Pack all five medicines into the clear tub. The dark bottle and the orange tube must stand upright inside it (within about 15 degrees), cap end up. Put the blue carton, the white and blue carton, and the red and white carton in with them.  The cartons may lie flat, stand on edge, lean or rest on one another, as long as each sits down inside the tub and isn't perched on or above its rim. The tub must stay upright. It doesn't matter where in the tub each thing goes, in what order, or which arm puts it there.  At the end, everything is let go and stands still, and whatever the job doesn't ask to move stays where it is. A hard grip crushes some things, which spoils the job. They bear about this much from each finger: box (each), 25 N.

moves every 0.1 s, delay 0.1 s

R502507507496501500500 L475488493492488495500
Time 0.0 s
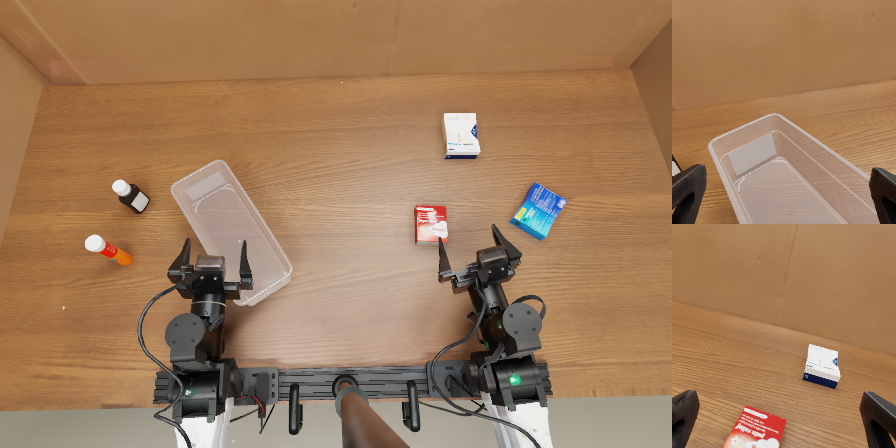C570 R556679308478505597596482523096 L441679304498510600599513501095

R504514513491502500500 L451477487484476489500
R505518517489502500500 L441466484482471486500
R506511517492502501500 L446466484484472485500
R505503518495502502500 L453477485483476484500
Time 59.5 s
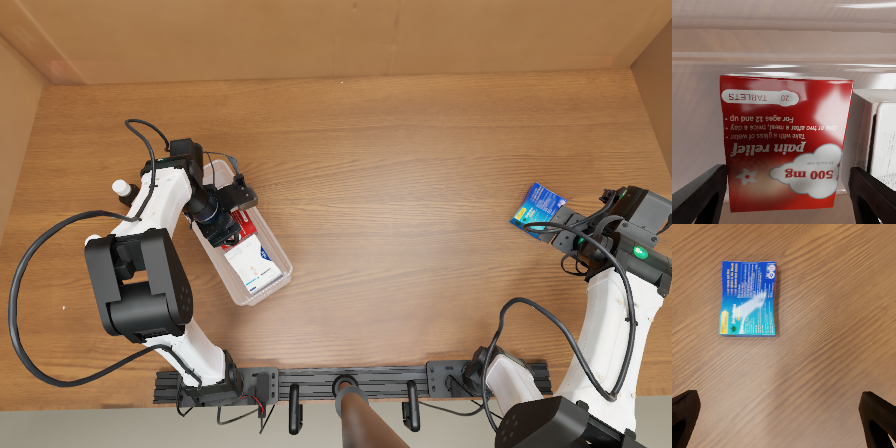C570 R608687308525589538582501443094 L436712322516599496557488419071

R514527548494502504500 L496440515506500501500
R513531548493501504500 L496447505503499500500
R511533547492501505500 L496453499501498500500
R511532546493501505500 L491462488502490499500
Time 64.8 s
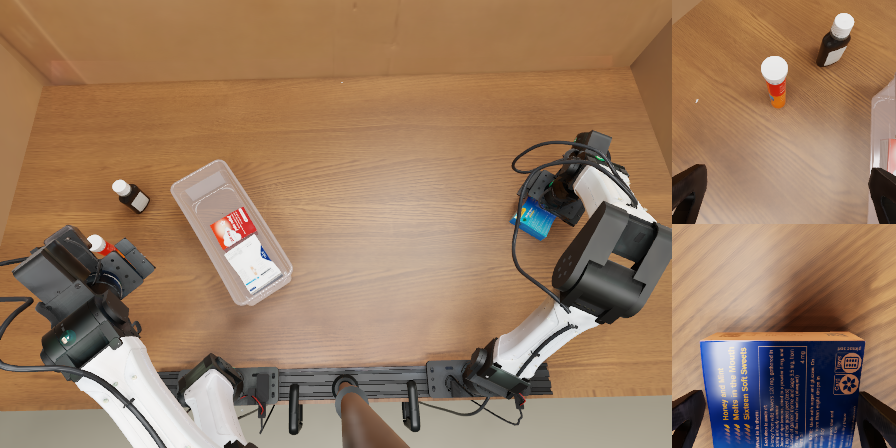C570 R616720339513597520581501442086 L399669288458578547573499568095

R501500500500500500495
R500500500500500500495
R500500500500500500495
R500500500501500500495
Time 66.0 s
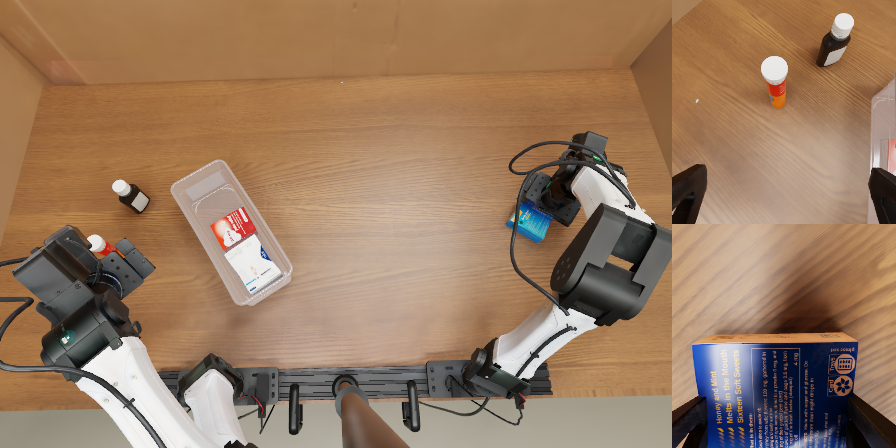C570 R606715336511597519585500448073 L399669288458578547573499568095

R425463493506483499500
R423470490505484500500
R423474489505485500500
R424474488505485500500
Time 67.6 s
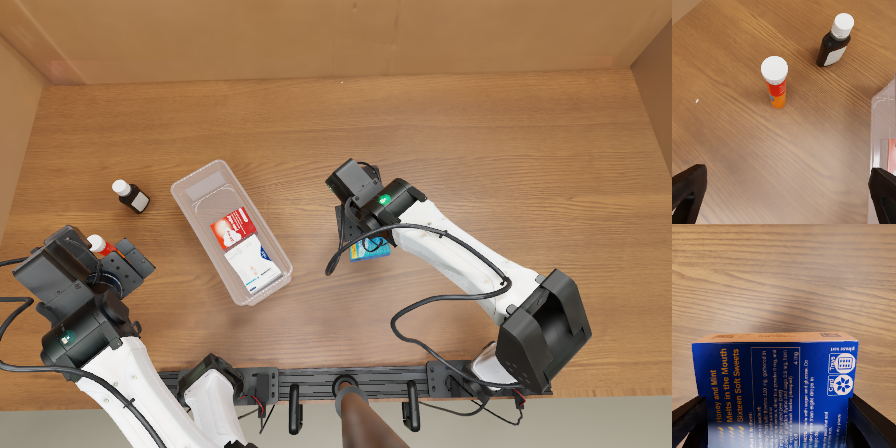C570 R501693317490595530597503522073 L399669288458578547573499568095

R423473493506488502500
R422474493506488502500
R424474493506488502500
R425475492506488503500
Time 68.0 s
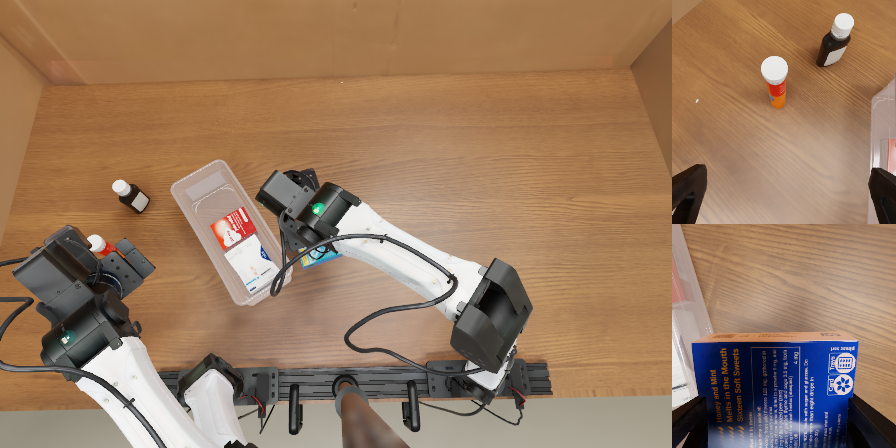C570 R478689313485594530593503536073 L399669288458578547573499568095

R434477493505488502500
R441479492505489502500
R449490493505489501500
R453499492505488501500
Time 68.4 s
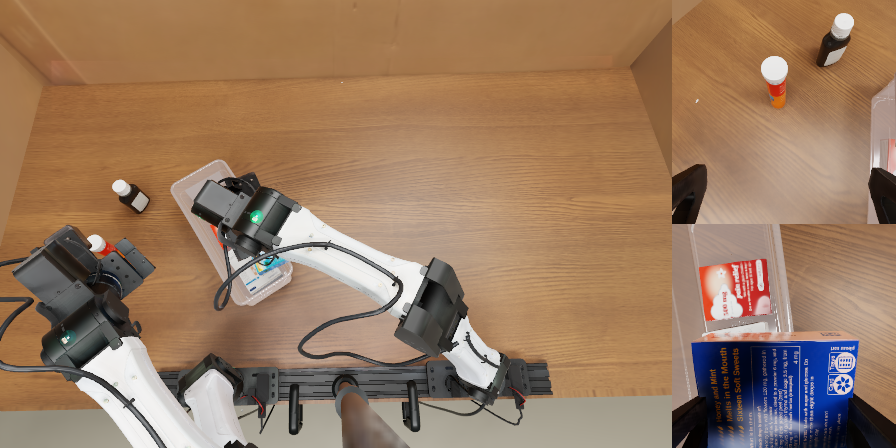C570 R455686309480593530588504548073 L399669288458578547573499568095

R468505494503489499500
R479506496503491498500
R490499499503494499500
R494492499503495500500
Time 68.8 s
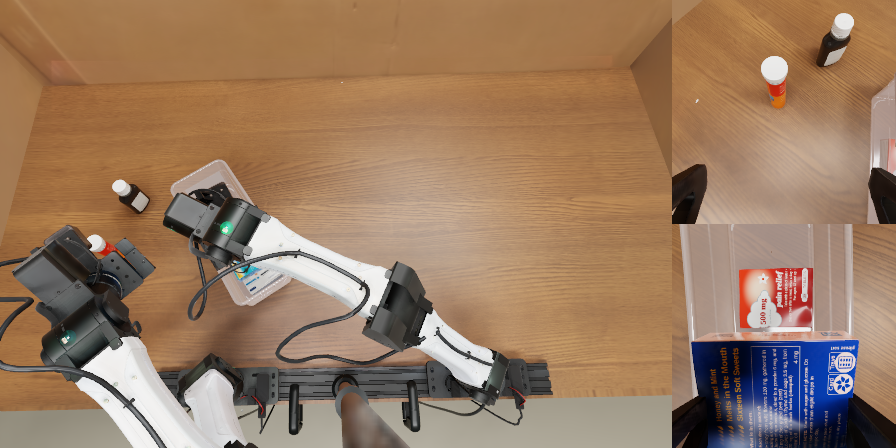C570 R449691308480594529584501553073 L399669288458578547573499568095

R496489499503496501500
R496489499502497501500
R497491499502498501500
R496491499502498501500
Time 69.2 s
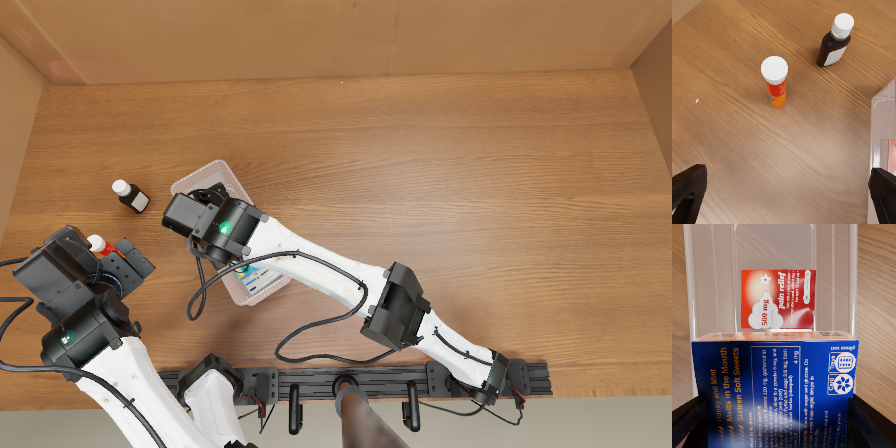C570 R449689308479593529584501555073 L399669288458578547573499568095

R497493499
R498495500
hold
hold
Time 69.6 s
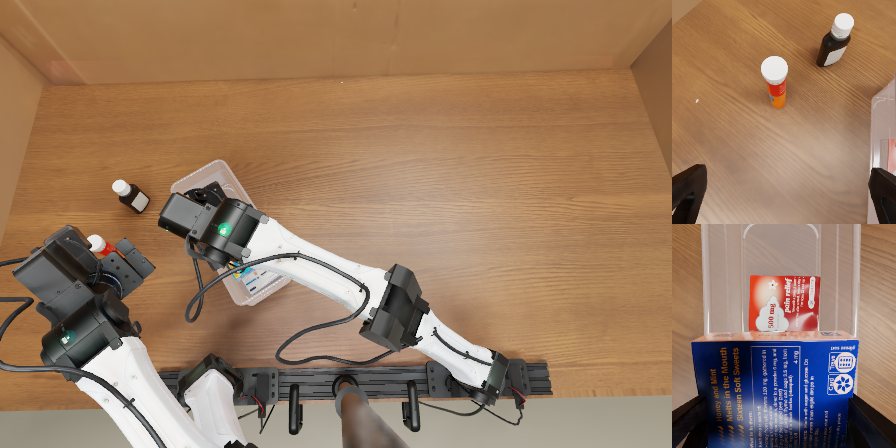C570 R448688308478593530583501556073 L399669288458578547573499568095

hold
hold
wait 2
R505523498499499498500
R509547495498499496500
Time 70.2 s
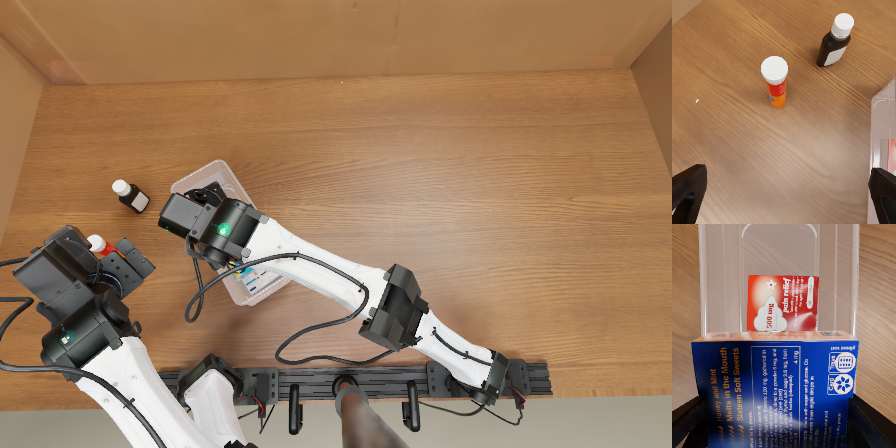C570 R447690308478592531583501556074 L399669288458578547573499568095

R510553495498499496500
R505535497500499500500
R498506500502499505500
R498493500502499505500
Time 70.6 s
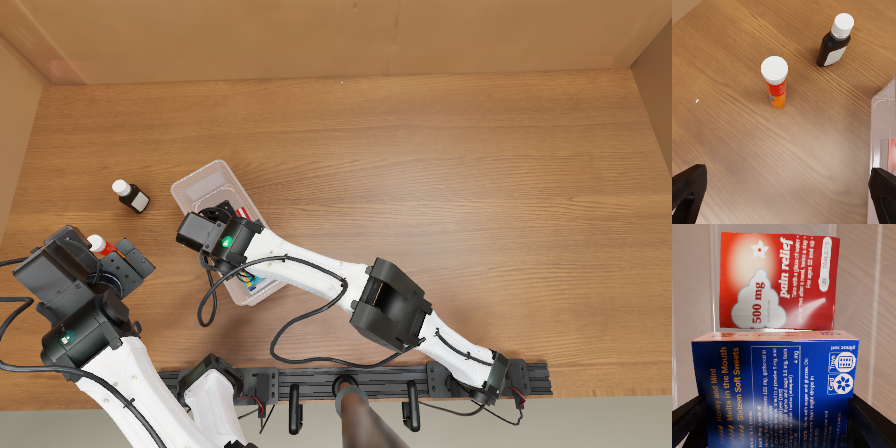C570 R449709308482594529582498557074 L399669288458578547573499568095

R499490500502500505500
R500490499501500503500
R502491498
R502490499
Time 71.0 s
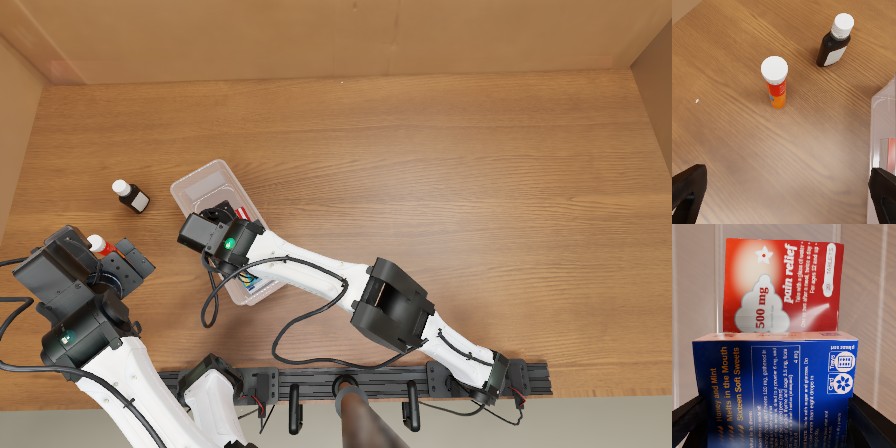C570 R448709308480593530582499557074 L399669288458578547573499568095

R502491498
R502491498
R502491499
R501492499
R499492500
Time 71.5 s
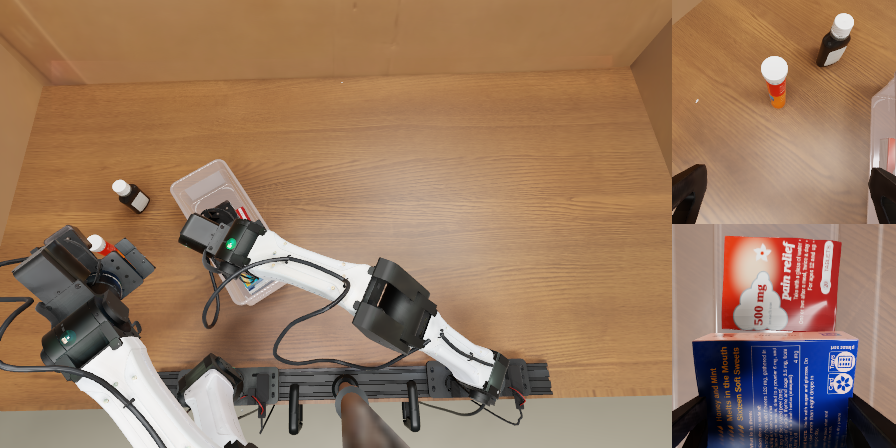C570 R449708308480593530582499557074 L399669288458578547573499568095

R499493500
R498495500
R499497500
hold
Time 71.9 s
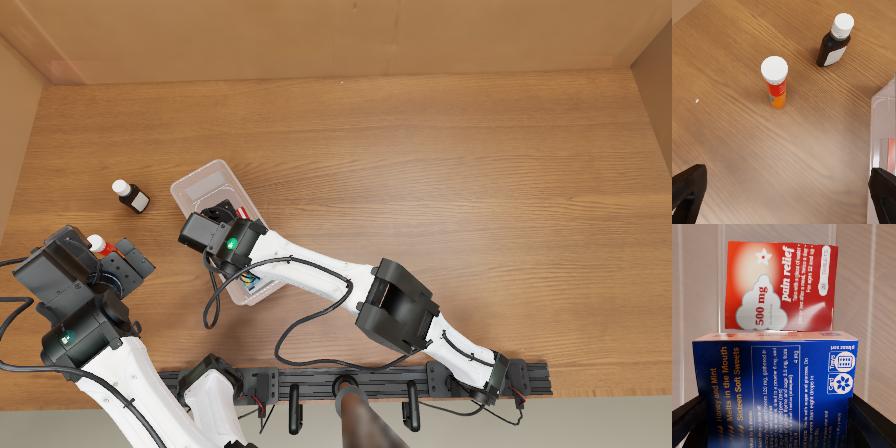C570 R448707308479593530582500557074 L399669288458578547573499568095

hold
hold
R499499500500500501514 L493509521495502497495
R499499500500500501508 L487517541491505493495
R497476502501500503500 L481520553489505492495
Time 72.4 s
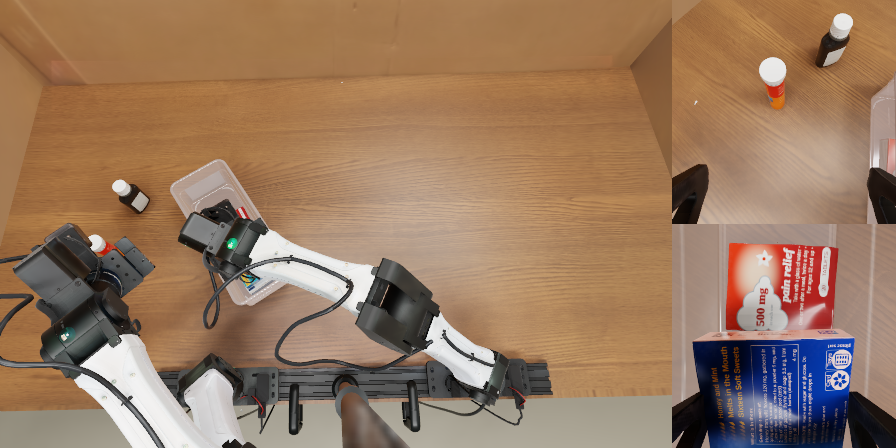C570 R448706308478593531582500557083 L397674296464583542576500565090

R495455505501500504500 L479515553491504494495
R501447504501500502500 L480506551494503496495
R506449504501501502500 L479503553495503497495
R524472499499502498500 L480507553494503496495
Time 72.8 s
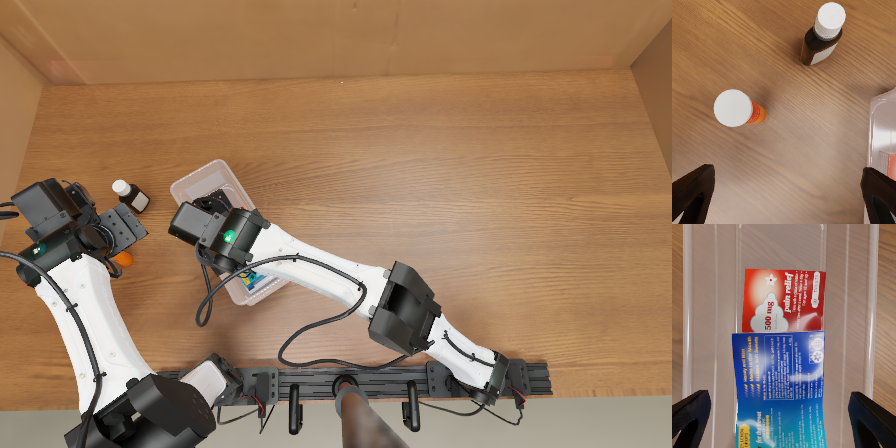C570 R449691307477592531582501557082 L391679311472589535579500561084

R534486499499504497500 L481511551493503495495
R546492501501506498500 L482511549493503495495
R551494505503508500500 L483511550493504495495
R559495507504510500513 L485511547494504495495
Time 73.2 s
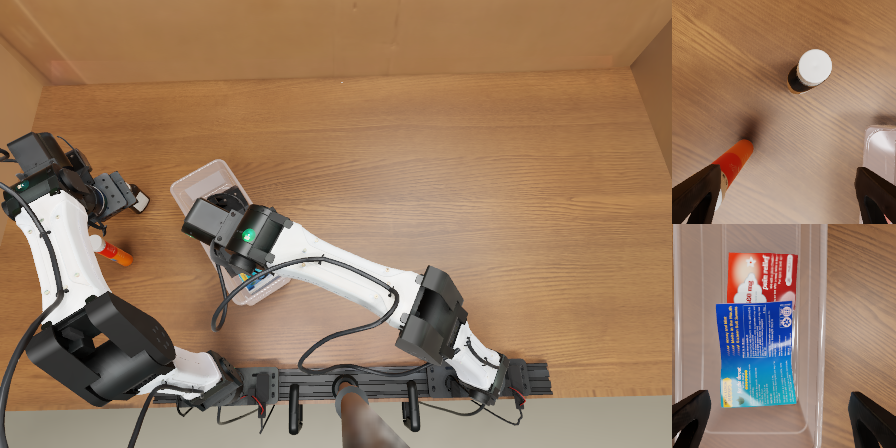C570 R461686305478592532583500555082 L385684326480594527581501558077

R563495507505511500513 L487512545494504495495
R567494508505512500507 L493509531495504496495
R569494508505513500500 L498506521496503497495
R571494508506514500500 L502501511498503498495
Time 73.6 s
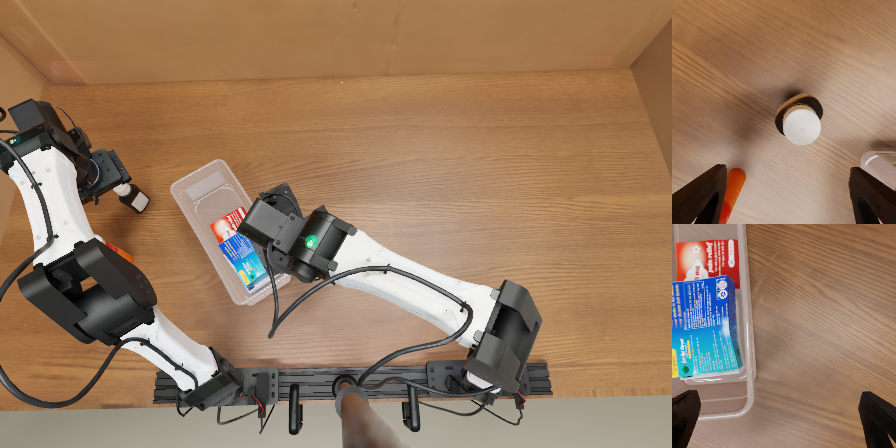C570 R483681306479589539588501547094 L381689336486597519583501556069

R573495508506514500500 L501499509500502499495
R575495508506515500500 L502500507500502499495
R577495508506515500500 L502502506500502499495
R577495507506514499500 L502502506
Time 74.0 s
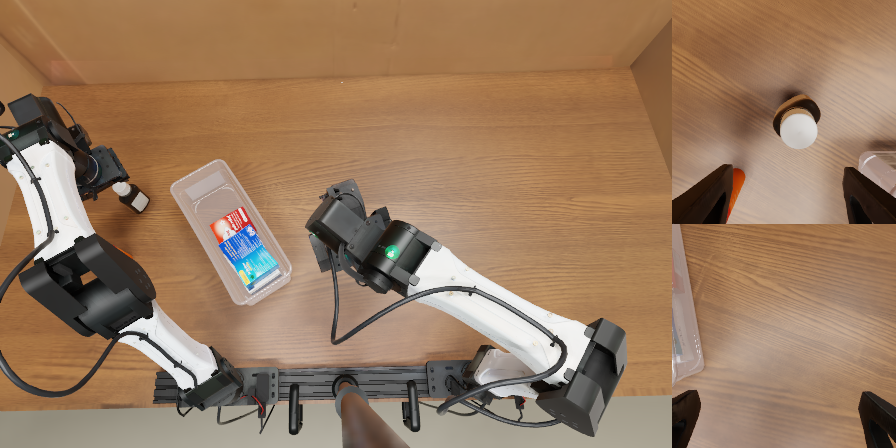C570 R511676307482585550595502530094 L381688337485597519583501556062

R577495506506513499500 L502502506
R577496506505513498500 L502502505
R577497505504512497500 L502501503
R576499502503511496500
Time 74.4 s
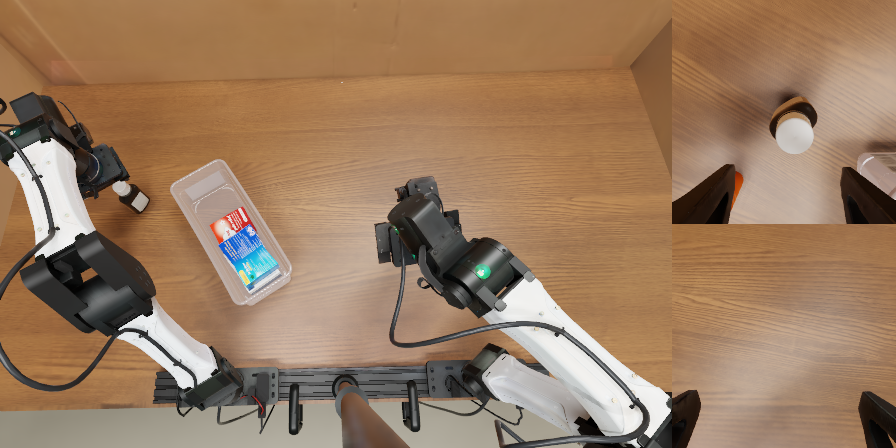C570 R539670309490578562599503512094 L381689338487597519584501555061

R574501499501509496500
R565503497499505497500
R555505497497501497500
R532509497495495498500
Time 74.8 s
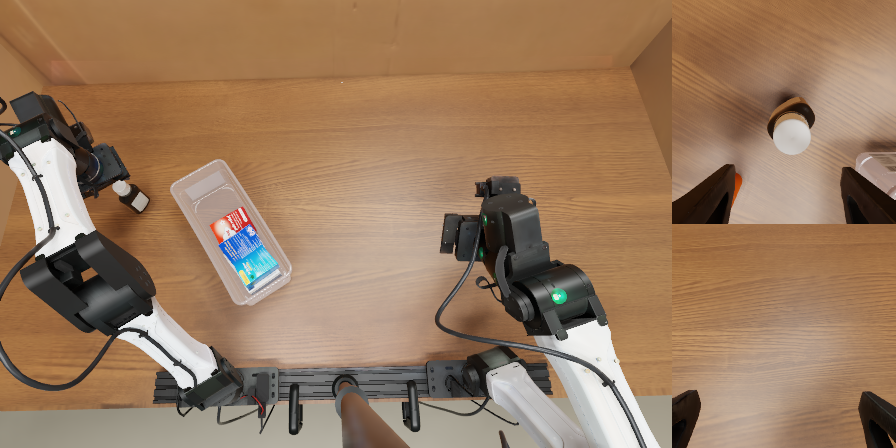C570 R563666309502573568600501496094 L381688338487597520584501555061

R513512498494491499500
R499513498494490500500
R496513499494492501500
R496512500494495501500
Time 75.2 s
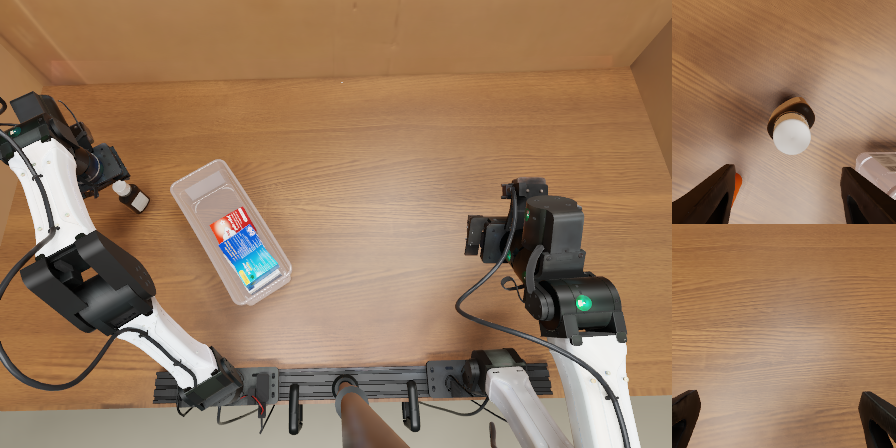C570 R566666309499574568600500502094 L381688338487597520584501555061

R497512500494497501500
R498512500494498501500
R498512500494499501500
R499510500495499501500
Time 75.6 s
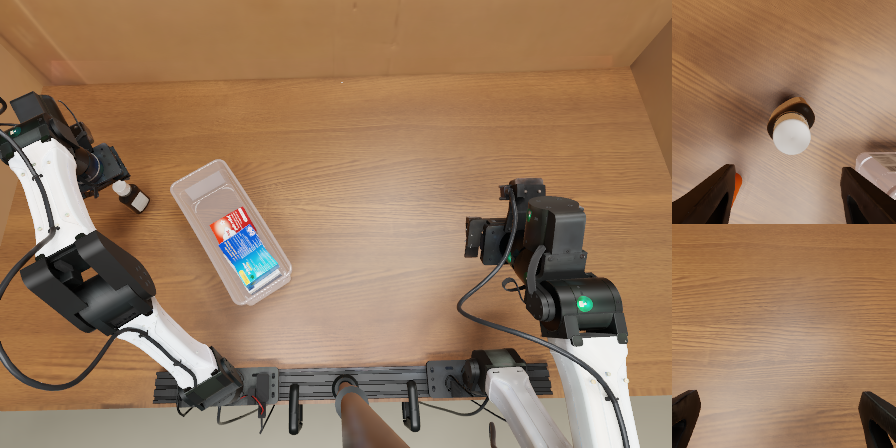C570 R565666308497574567600500504094 L381688338487597520584501555061

R499508501496500501500
R500505500
R500502500
hold
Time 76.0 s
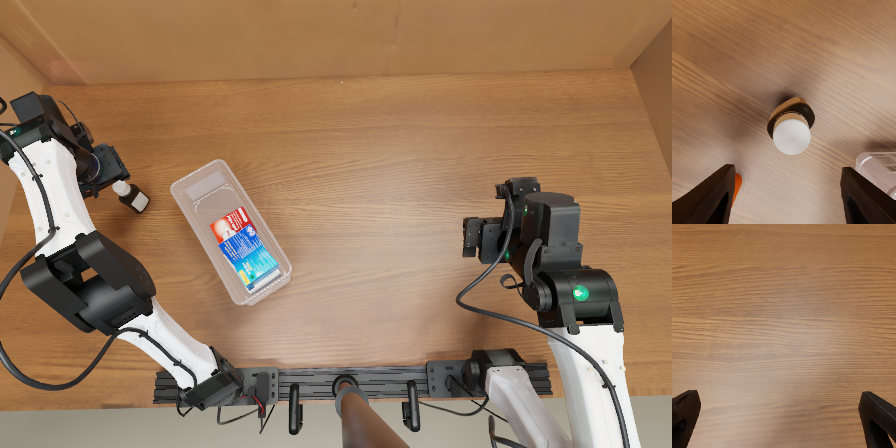C570 R565669309496577563600501505094 L381688338487597520584501555061

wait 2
L500518503
L500536506498500499500
L500543505497500498500
L500542502496500498500
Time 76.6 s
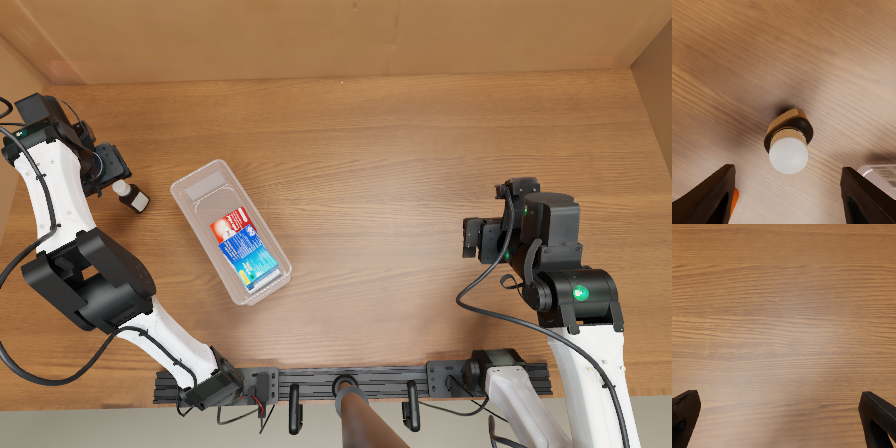C570 R565669309496577563600501505094 L381695341486597521584500554061

L498527500
L498515500500499500500
L499509498500499500495
L501509496499499500495
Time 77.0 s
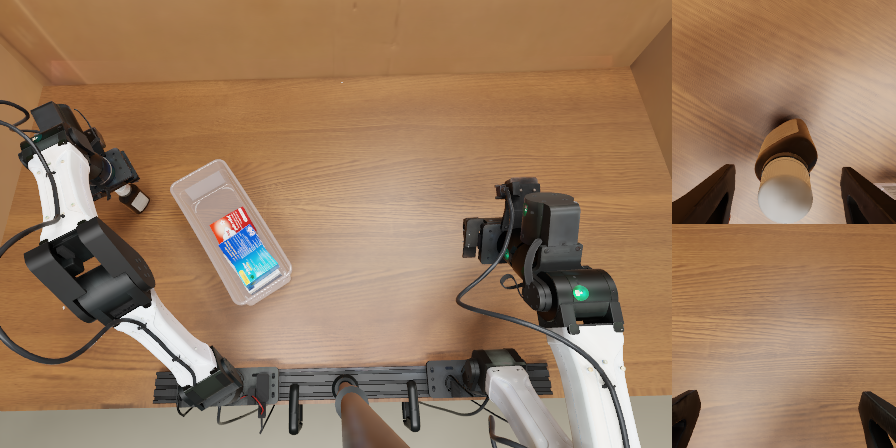C570 R565669309496578563600501505094 L380700343486597521584500554058

L501508495499499499492
L501507496499499499492
L501506496499499500492
L501506496499499500492
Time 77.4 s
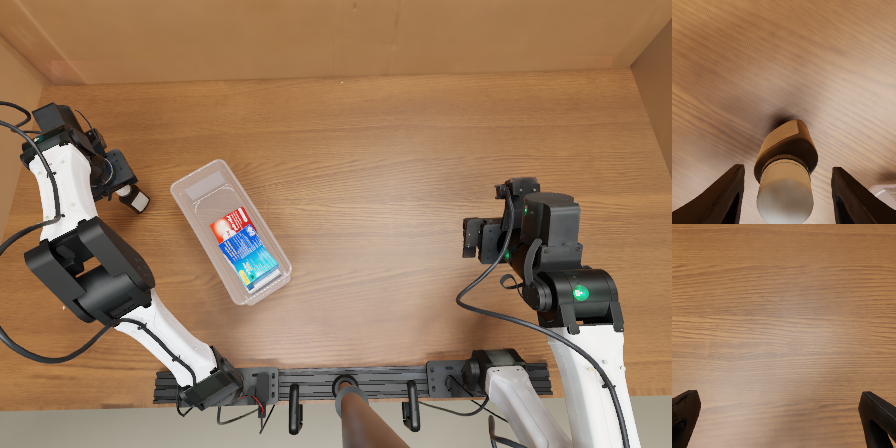C570 R565669309496578563600501505094 L380701342487597520584500554048

L500504496499499500494
L499500498
L499499499
L499499499
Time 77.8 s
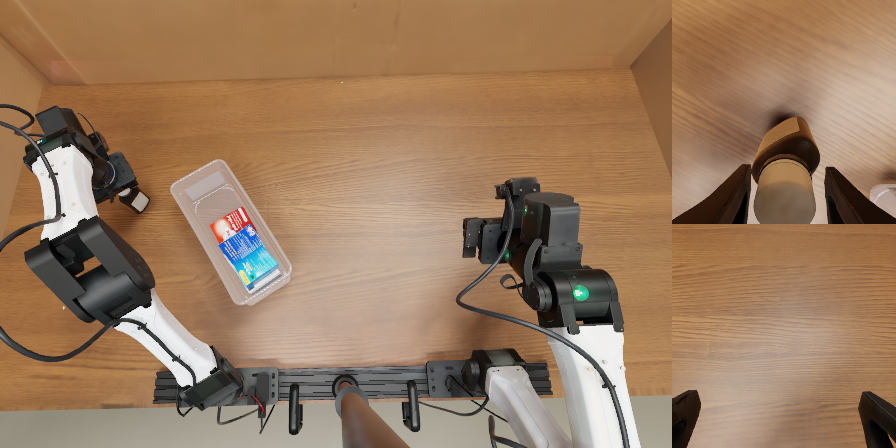C570 R565669309496578563600501505094 L380703342487597519584500554042

L499498499
L499497500
L499497500
L499497500
L499497500
L499497500
L499497500
L499497500
L500497500
L500497501
L500497500
L499497500
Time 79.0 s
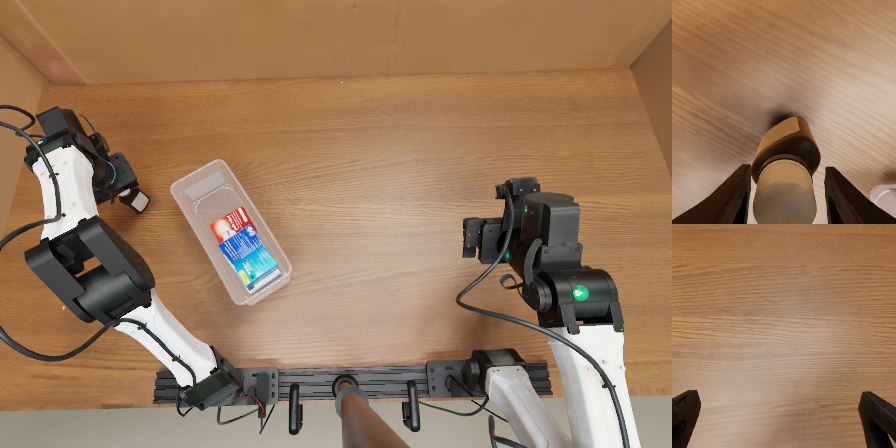C570 R565669309496577563600501504094 L380703342487597520584500554042

L500497500
L500497501
L500497501
L500498500
L499498500
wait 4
L499501500500500500495
L498501499500500500495
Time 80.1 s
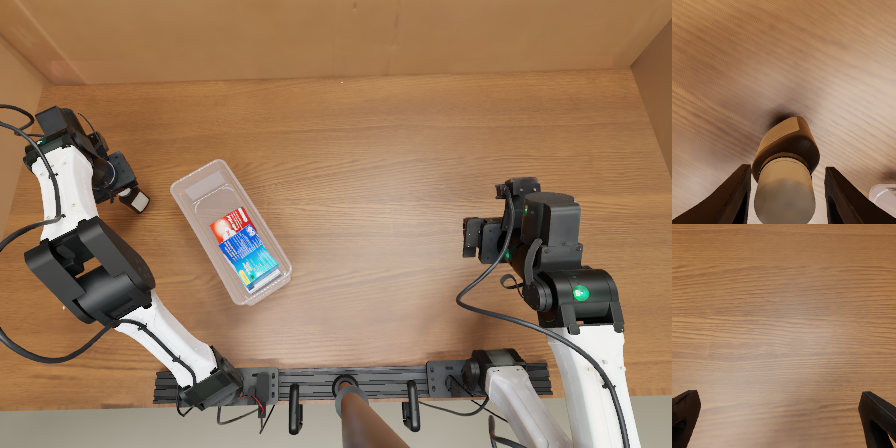C570 R565669309496577563600501504094 L380702342487597520584500554040

L498501499500500500492
L499501500500501500492
L500501500500501500492
L500501500500501500492
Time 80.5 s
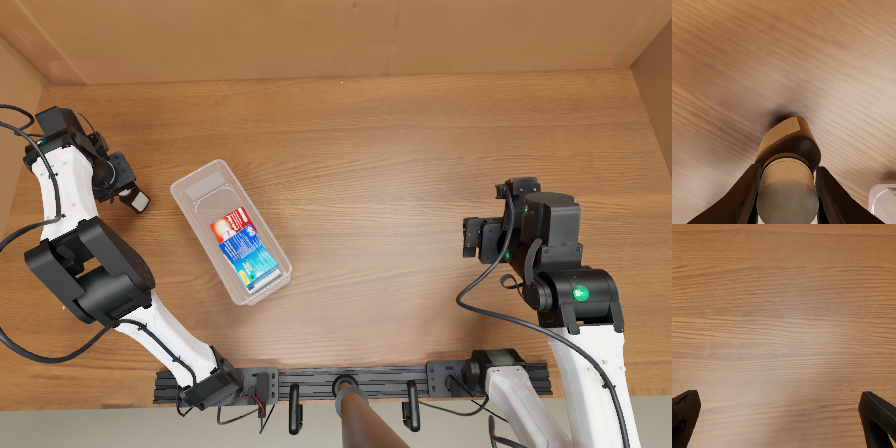C570 R565669309496577563600501504094 L380702342487597520584500554031

L500501500500501500492
L500501500500501500495
L499475505502500501495
L499449509504500502506
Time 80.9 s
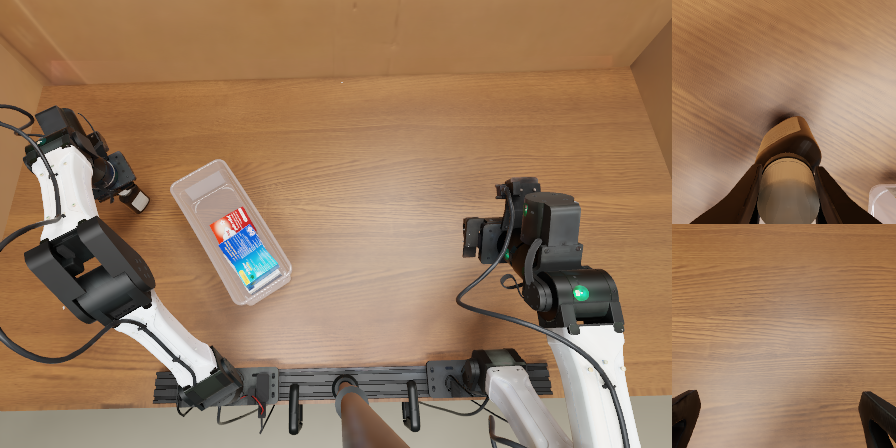C570 R565669309496577563600501504094 L381702341488597519584500554030

L501428512506498503500
L503423513507497504500
L518437504504496502500
L530449501502496500500
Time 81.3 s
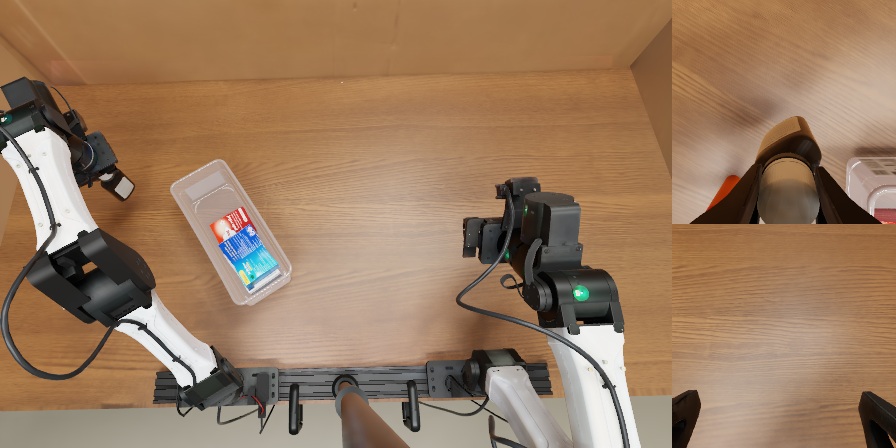C570 R565669309496577563600501504094 L384676341486597522583500555030

L548468499499495499500
L558475501500494500500
L568482499499493500500
L572489492497491499500
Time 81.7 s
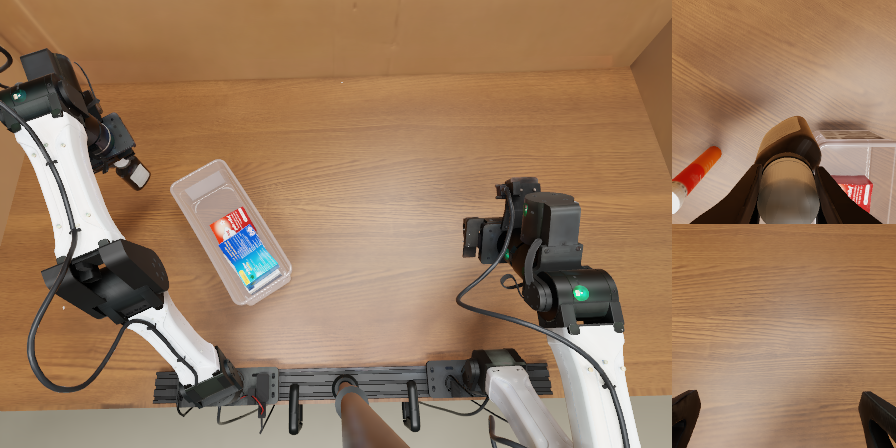C570 R565669309496577563600501504094 L401669342486597521583500555030

L561503490497488499500
L551514489497486500500
L529517494499486501500
L514514499501487502500
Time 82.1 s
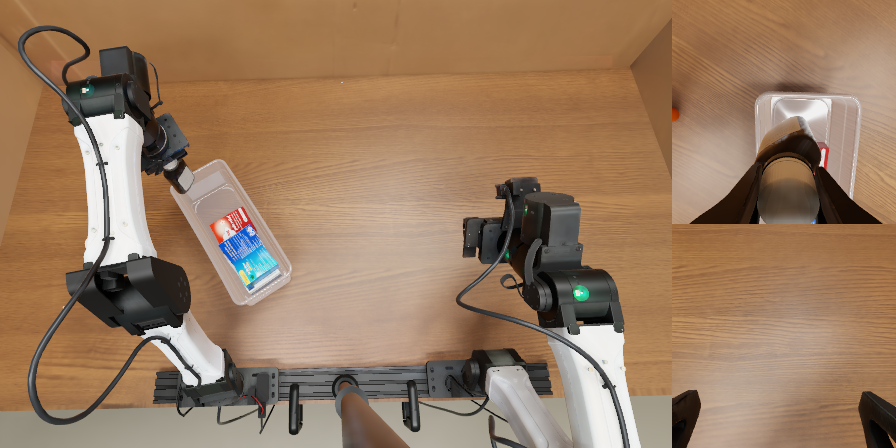C570 R565669309496577563600501504094 L421671340487598517580500560030

L502507500501490502500
L499502498500493502500
L500499499501496502500
hold
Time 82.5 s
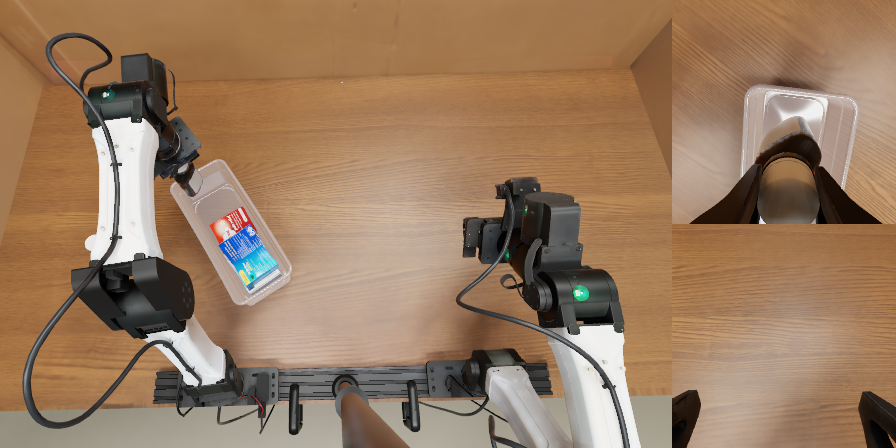C570 R565669309496577563600501504094 L421673340485597517575500566030

hold
hold
hold
hold
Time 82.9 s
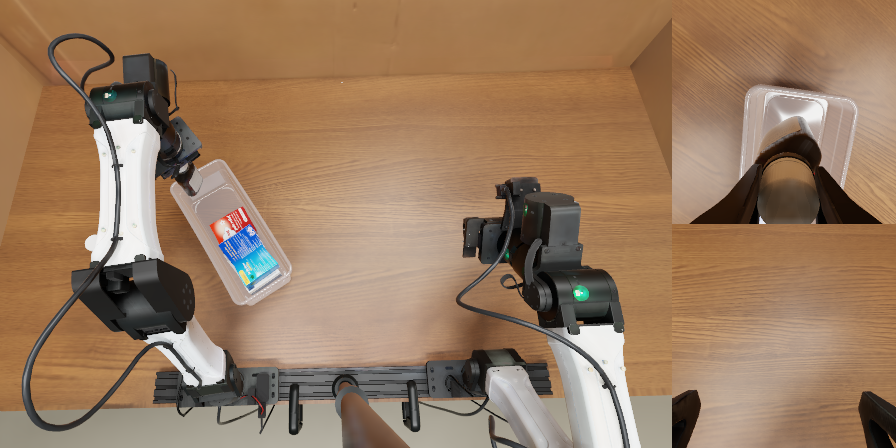C570 R565669309496577563600501504094 L422673340483597517574501567030

hold
hold
hold
hold
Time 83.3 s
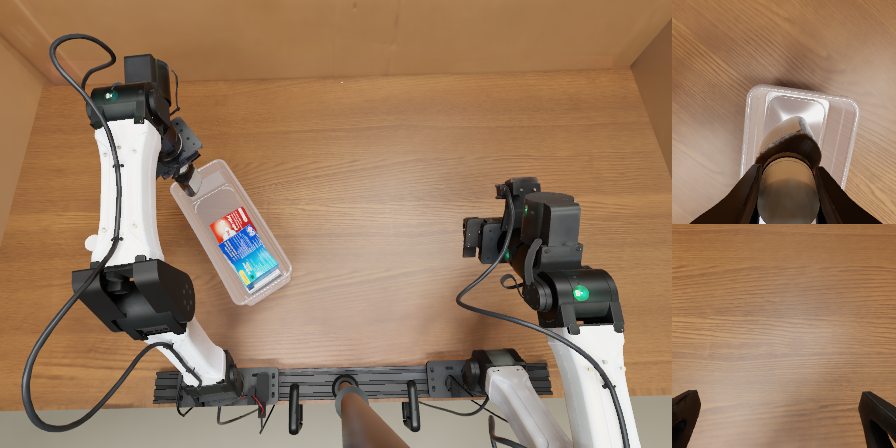C570 R565669309496577563600501504094 L421673340483597517574501567030

L501518495498500499500
L501535491496500499500
L501547490495500499500
L501549494496499499500
L500546497
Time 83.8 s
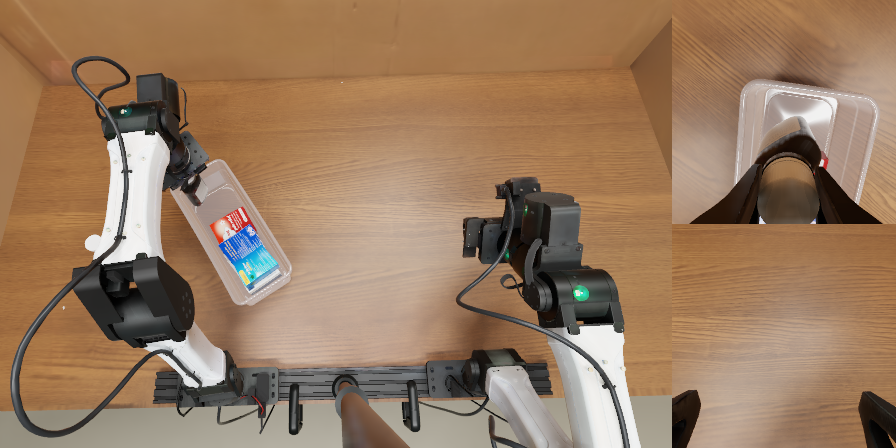C570 R565669309496577563600501504094 L422687339483597515574502567030

L499543498
L499536500500500500500
L499530501501500500500
L498520501
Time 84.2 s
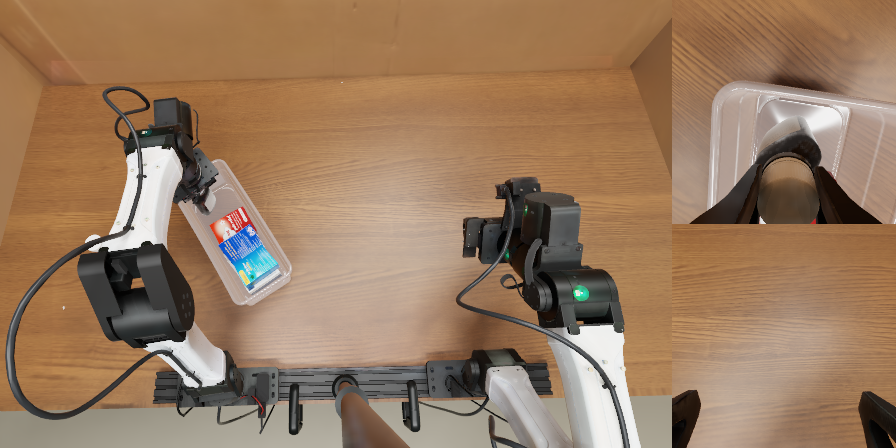C570 R565669309496577563600501504094 L422699339483597517574501568030

L498512500
L498507501
L498506500
L499506500
